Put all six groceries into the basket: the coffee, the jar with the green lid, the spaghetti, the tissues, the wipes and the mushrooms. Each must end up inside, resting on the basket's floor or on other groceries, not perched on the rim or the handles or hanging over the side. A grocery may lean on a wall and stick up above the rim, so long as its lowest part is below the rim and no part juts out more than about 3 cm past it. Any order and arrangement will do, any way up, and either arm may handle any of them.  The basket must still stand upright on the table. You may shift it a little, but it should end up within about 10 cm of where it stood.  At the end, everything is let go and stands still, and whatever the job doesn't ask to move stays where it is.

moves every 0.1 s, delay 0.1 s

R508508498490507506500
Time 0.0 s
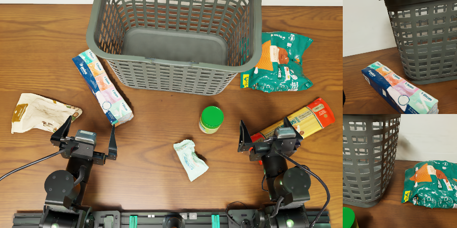C571 R563682309490512599599494510108 L456680307514509599598516485108

R516516497481514513500
R525508496477521518500
R530491497479527520500
R531486498479530520500
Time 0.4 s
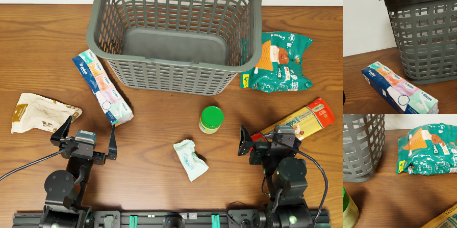C571 R567692307499539592600504499108 L456680307514509599598516485108

R533488499479533519500
R532488500479535518500
R529488500480535517500
R528488502480535516500
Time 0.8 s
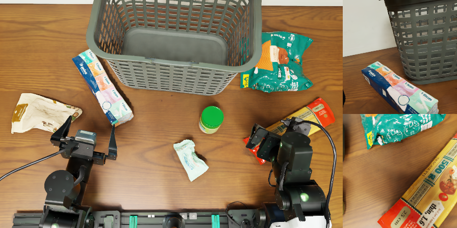C571 R575694305515570570593513466108 L456680307514509599598516485108

R526489504481535515500
R524490509482534514500
R522491514484532513500
R525497518485530511500
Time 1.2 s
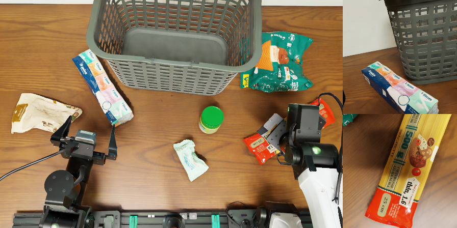C571 R583696304522591535575507434108 L456680307514509599598516485108

R527502521487529509500
R523513520492520506500
R517522520498512503500
R510514515502506501500
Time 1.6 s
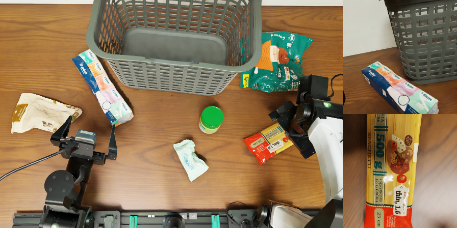C571 R590701309520597511555498417108 L456680307514509599598516485108

R506505507501504500500
R504501501501503500500
R504500502501503500500
R504500502501503500500
R504500502501503500500
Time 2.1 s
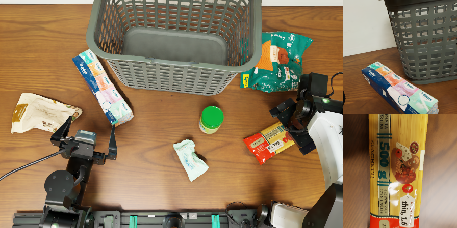C571 R592703311520597511554499416108 L456680307514509599598516485108

R503500502
R502500502
hold
hold
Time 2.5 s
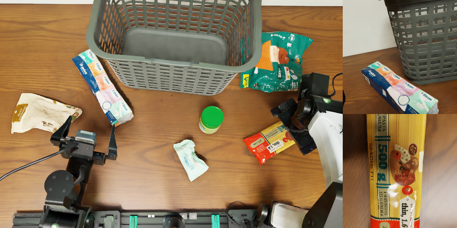C571 R592704311520597511552499415108 L456680307514509599598516485108

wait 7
R502513504
R503527508
R505544503
R506554495494499501500
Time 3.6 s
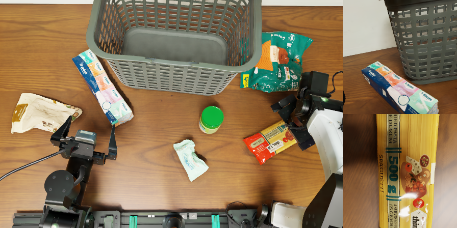C571 R594708316521596516551503414108 L456680307514509599598516485108

R506550492494499501500
R504542492494498501500
R501529492496497501500
R500522491496497501500
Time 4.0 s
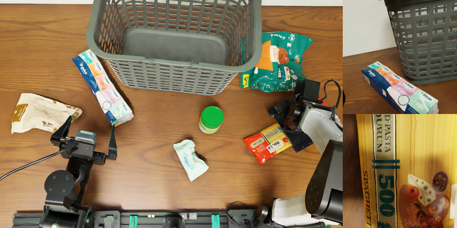C571 R597721317521597514550502413108 L456680307514509599598516485108

R498513490496498501500
R497509491496498501500
R497507491497499501460
R497507491497499501460
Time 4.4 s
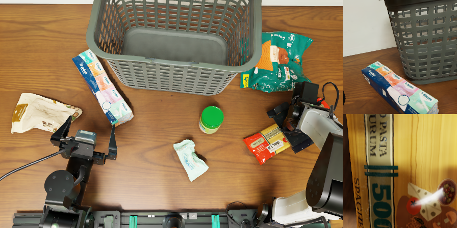C571 R598725317521597514550501413098 L456680307514509599598516485108

R496507491497499501460
R496507490497499501460
R496507490497499501460
R496507490497499501460
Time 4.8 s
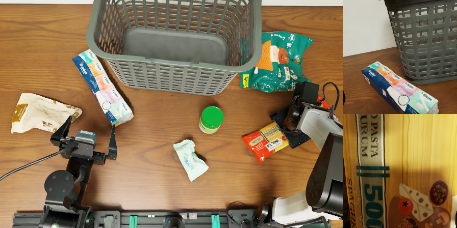C571 R598725318521597514550502413079 L456680307514509599598516485108

R496507491497499501490
R496506491497499501490
R496507491497499501490
R496507491497499501490
R496499491496499501490
R496491491497499501490
R497476493
R497462496
R500452506
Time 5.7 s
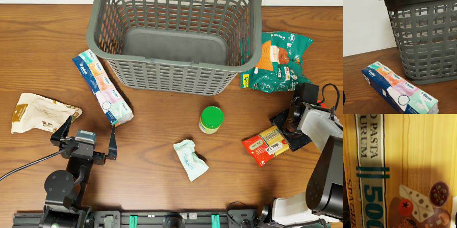C571 R596724313519598507551496414079 L456680307514509599598516485108

R504444519508500498490
R508450528512500496490
R510460529514500495490
R508471523512500496490
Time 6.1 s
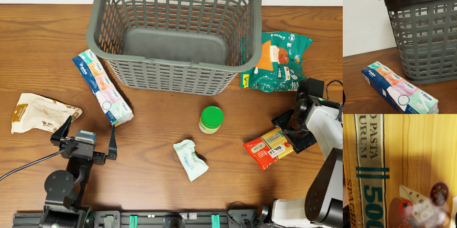C571 R595716310516599502551493414079 L456680307514509599598516485108

R507475518510500496490
R507475518510500496490
R508475518510500496490
R507477517509500496490
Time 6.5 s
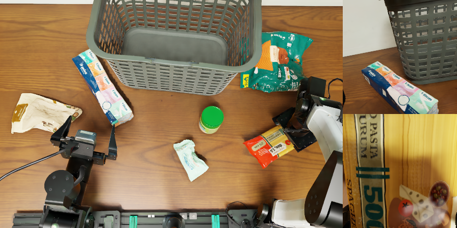C571 R595714312517598505551496414079 L456680307514509599598516485108

R506484512506500497490
R503493505
R502499501
hold
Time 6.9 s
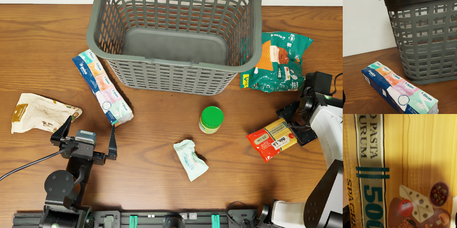C571 R596709315519598512551501414079 L456680307514509599598516485108

hold
hold
hold
hold
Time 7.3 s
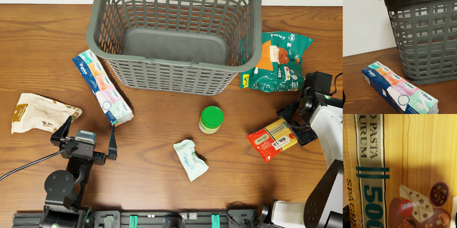C571 R597709315520597511551500414079 L456680307514509599598516485108

R489491499503493499490 L497505502492495493500
R478481497506486498490 L494509504484489486500
R468460498515478496490 L496510507477485481500
R460449497520473495490 L497501509476482479500
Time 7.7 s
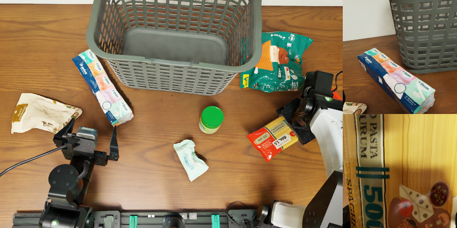C571 R594703316521596520557505418079 L457685308511523597599508487108

R457440499523470494490 L498499511475478478500
R455436504525467493490 L500499512475476478500
R454436507524465491490 L502497513476474479500
R453434510525464490490 L503495514477472479500
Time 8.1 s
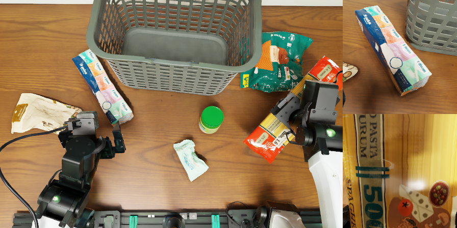C571 R582679316519582554579520442079 L457691311502556583599489505108

R452432513523463487490 L506493519480472480500
R451429514522461485490 L509491523482473481500
R450436518516461482490 L509495529485475483494
R449446522512460479490 L508501533486476485494
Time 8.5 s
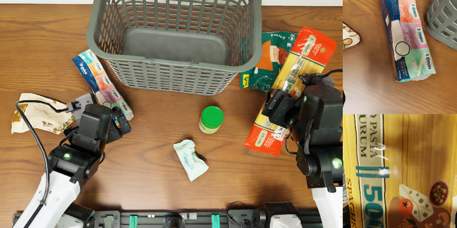C571 R569659318506565576596516479079 L458694315493579561591481536106

R448456525506460475490 L506510532492483489500
R447465525502461472490 L504517530496490493500
R448468527500462470490 L503511520500495496500
R450467530501464468490 L503500513501498497500
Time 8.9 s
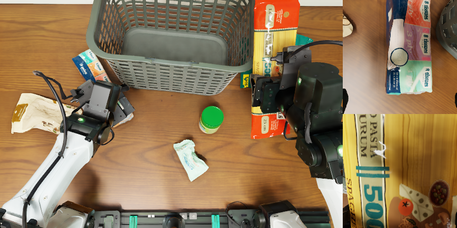C571 R555645324492561579598492517079 L459701324490587549582479553102

R451468534501465468490 L503492510503499498500
R450470536501465467490 L502491510503499498500
R449475539502466468490 L502491510503499498500
R448478540502466470490 L502491510503499498500
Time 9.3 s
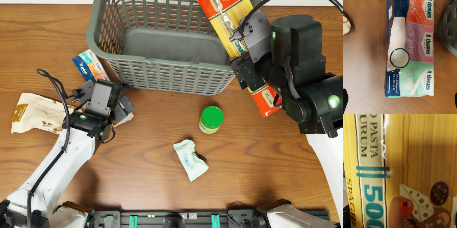C571 R541635334486568572578463550079 L459702324491587548581479554102

R441485543504464475490 L502493507503499499500
R435489546505462480490 L501497504
R437507553504463488490 L500499502
R440524558502464494490
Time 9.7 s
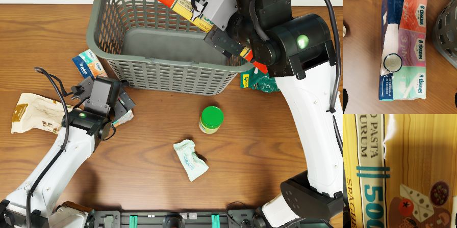C571 R526630349482570569546444569079 L460700326491586550581476554102

R449546554497466500490
R457560550494469505490
R472576540488474507490
R480583531484478508490
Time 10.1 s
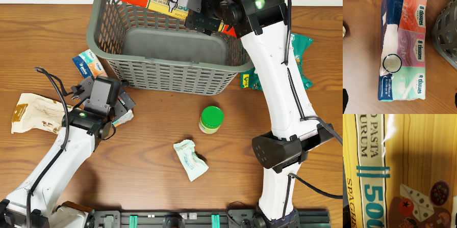C571 R514645368467573560522445580079 L460700327491586550580476554102

R486592515479482506490
R488598505477486504490
R489601492477491499490
R489600484478494496490
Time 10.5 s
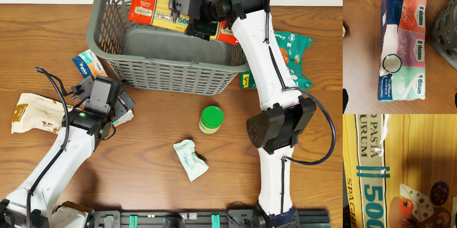C571 R516672376462583542513460591079 L460700327491586550580476554102

R488597475477497493490
R486595471477499490490
R485582470480500490490
R489571470481500491490
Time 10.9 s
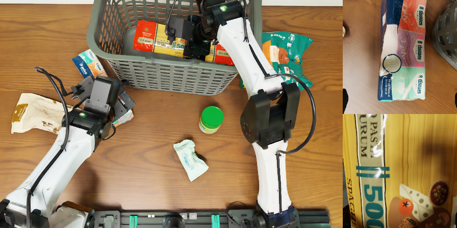C571 R516698372472593525509477597079 L460700327491586550580476554102

R492550476486501494490
R494534483490501497490
R495528486491501498490
R496528487491501498490
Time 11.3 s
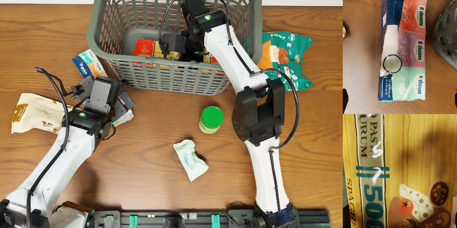C571 R515709368481596518507483598079 L460700327491586550580476555102

R495526487491501499490
R494522488493501500490
R494516491494501501490
R495513491494501502490
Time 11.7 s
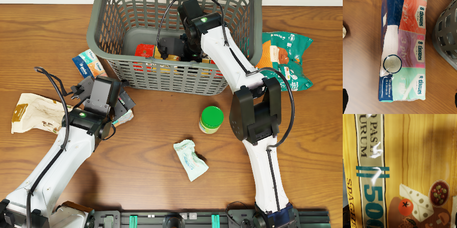C571 R515712367484598515507486599079 L459700327491586550580476555102

R494513491494500502490
R494513491494500502490
R494512492495500502490
R494509493496500502490
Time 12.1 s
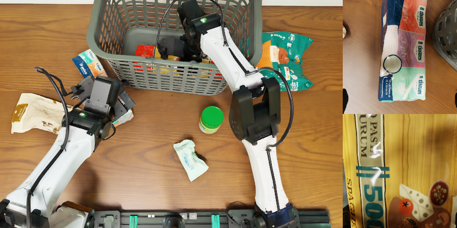C571 R515713366484598514508488599079 L459700327491586550580476555102

R496505495497500502490
R497502496
R498501497
R498501498
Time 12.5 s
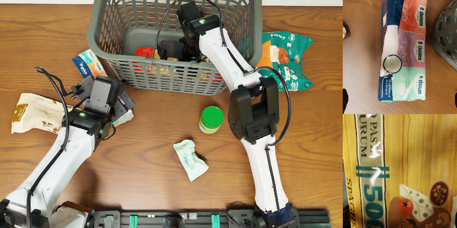C571 R514715365483598511508490599079 L459700327491586550580476555102

hold
hold
R500501499500499500524 L498516506498501501500
R500501499500500500524 L496533513497501501500
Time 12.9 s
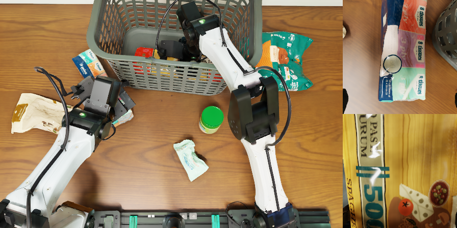C571 R514715365482598511508491599079 L459700327491586550580476555102

R499501497499500501520 L494547516496501502500
R500501495497501501500 L492554514494501502500
R504482499497506506500 L493552507493502502500
R507462504498511512500 L494547502493502501500
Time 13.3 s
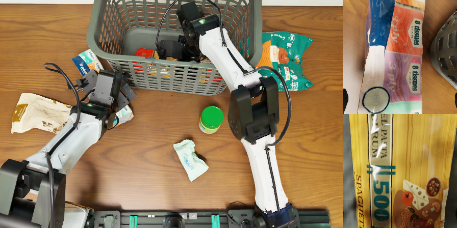C571 R513715364480598509509492599101 L459711338490584553580475555102

R507442510498517519500 L496534498494503500500
R509426515498523523500 L497526495494503500500
R509409518499528528500 L499518491495503500500
R508401518498531531500 L500513491496503499500
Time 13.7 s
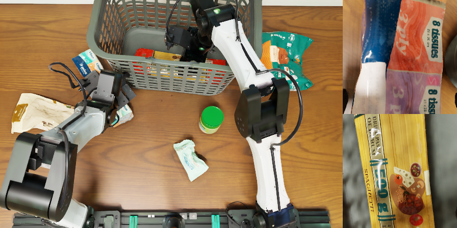C571 R515702366466594508526501596101 L457719341489585551580477556102

R509397514499533531500 L501507493497502499460
R511396512500533530500 L502506495498502498460
R511400500502532525492 L502505495498502498460
R511404492505531521492 L501506495497502499460
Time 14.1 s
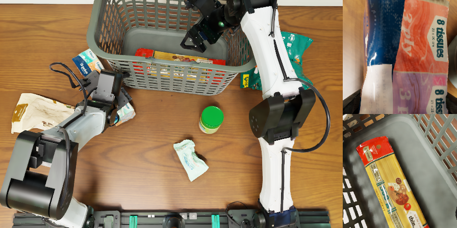C571 R519673372445580524554513583100 L458719342489585552580476555068

R509421465505528513489 L501506495498502499460
R507439446504525507492 L501505495498502499460
R508460431505524500495 L501497495498502499460
R505472426508522496500 L501488495498502499490
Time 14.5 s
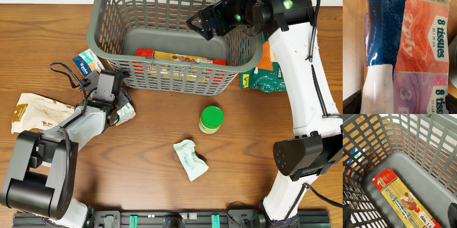C571 R520645361442567547572514568087 L458719342489585552580476555068

R509489434508519492500 L501472495
R513500447508518489500 L501457497
R514509475505514490500 L503461503503501497490
R513513495501512492500 L503468510507501497490
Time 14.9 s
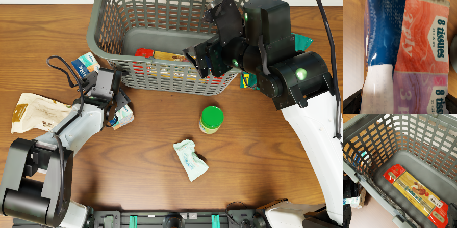C571 R518637336450563560579505561086 L457715338489588545580481556068

R512512507500509494500 L502479507505501498490
R509511507499507496500 L500486503503500499490
R506510505499505496500 L500486504503500499490
R505510505499504497500 L501485505504500499490
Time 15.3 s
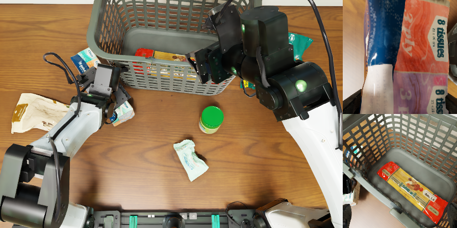C571 R520638335456564563583501556086 L458712339490588547580479556068

R504508504500503497500 L501486505504500499490
R502505503 L500490503503500499490
R500503501 L500495501
hold
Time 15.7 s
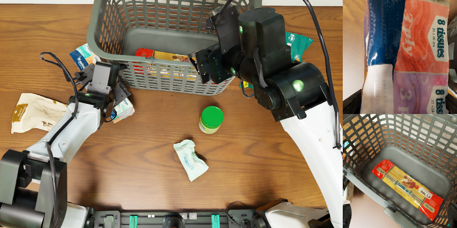C571 R521639336460565565584499554086 L458708340491586550580476555068

hold
hold
hold
R507510486497505495500 L491490491500505503490
R514520472496510490500 L482480481500509505490
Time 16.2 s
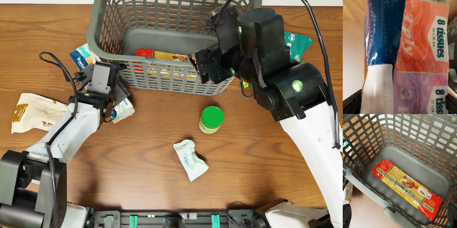C571 R521640336461566565585498553086 L458708340491586550580477555068

R513526452496510489500 L473454484506511507490
R512520442499509491500 L470438488510512509490
R512525441498508494500 L471432491511514511490
R513535446495508496500 L474427497512516513490
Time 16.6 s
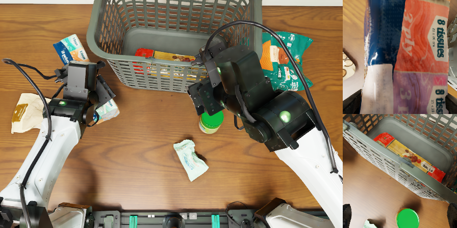C571 R521651319471574560586492551086 L448691335490582556585478548068

R514547451492508498500 L479423501511519516490
R513553453490508499500 L483423502510520518490
R513553454490508501500 L493427511507524520490
R511551455490507502500 L501431518504527521490
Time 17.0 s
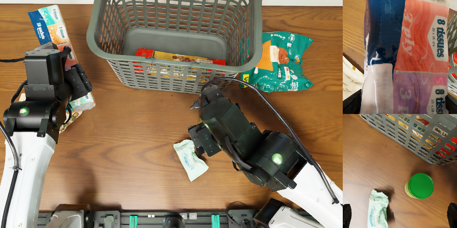C571 R524669301477582553587492549086 L440664333487573567593486533068

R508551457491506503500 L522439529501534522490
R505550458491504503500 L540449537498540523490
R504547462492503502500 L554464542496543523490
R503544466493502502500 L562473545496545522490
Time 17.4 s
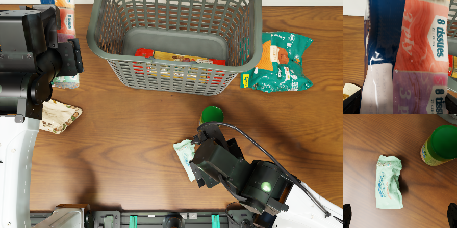C571 R526688285479588543587497550086 L446640340493569572600507502068

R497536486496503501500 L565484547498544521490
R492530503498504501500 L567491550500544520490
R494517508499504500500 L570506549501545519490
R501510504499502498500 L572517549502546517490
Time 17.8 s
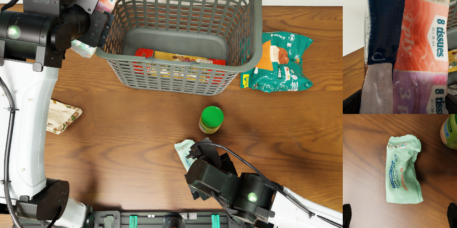C571 R524700280477589539587500550086 L466631354510570571588528460068

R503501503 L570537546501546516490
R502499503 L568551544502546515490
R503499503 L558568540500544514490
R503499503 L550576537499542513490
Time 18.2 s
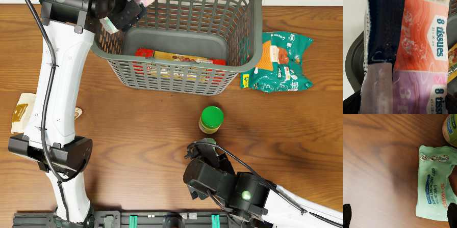C571 R524702280479590539587499549086 L484640368527571564557542429068

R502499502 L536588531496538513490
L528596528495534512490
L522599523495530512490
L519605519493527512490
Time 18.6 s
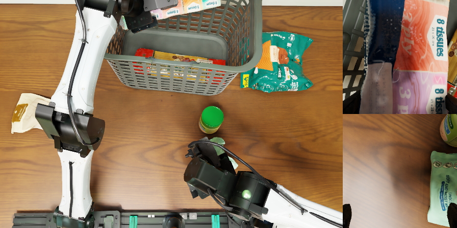C571 R524702281479590539588499548086 L493663379536577553524547415068

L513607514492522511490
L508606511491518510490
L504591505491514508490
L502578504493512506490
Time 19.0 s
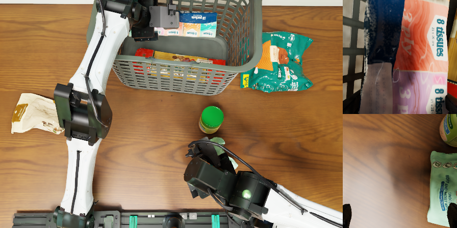C571 R524702281479590539588499548086 L494690385535583543500546411068

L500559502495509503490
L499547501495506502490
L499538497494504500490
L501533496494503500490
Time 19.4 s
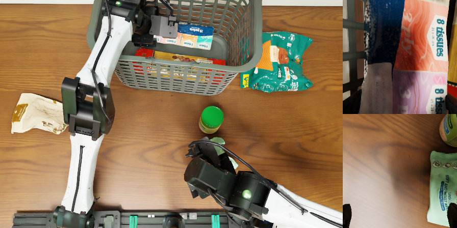C571 R524702281479590539588499548086 L493701387534585540491546412068

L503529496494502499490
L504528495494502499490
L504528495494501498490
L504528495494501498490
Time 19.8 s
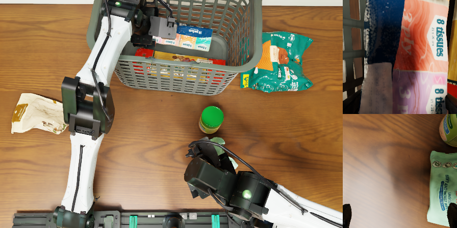C571 R524702281479590539588499548086 L493702387534585540490546412068

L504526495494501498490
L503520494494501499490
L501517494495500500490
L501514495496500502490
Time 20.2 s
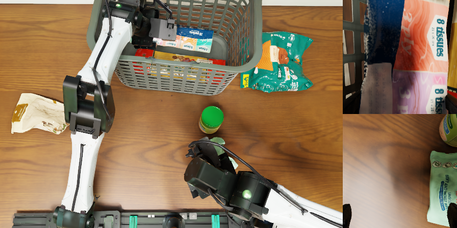C571 R524702281479590539588499548086 L494705387537585538491544411068

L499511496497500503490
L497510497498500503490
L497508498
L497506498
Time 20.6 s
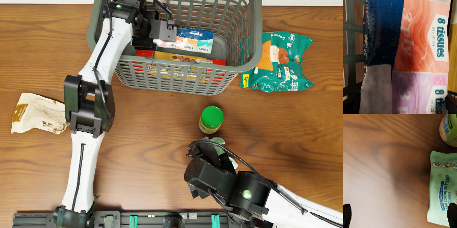C571 R524702281479590539588499548086 L494707387538585537491543410067

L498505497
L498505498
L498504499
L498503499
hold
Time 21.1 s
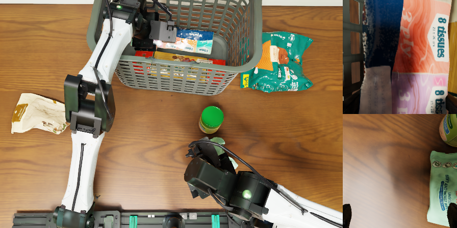C571 R524702281479590539588499548086 L494708387537585536491542410067

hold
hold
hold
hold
